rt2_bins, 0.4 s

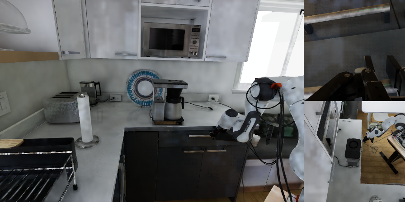R 575 -427 90, 39 -34 -86, 67 74 2, 22. Camera 62 627 716, 76 -58 -30, -60 -80 3

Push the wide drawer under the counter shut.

0 128 128 128 128 128 128 190
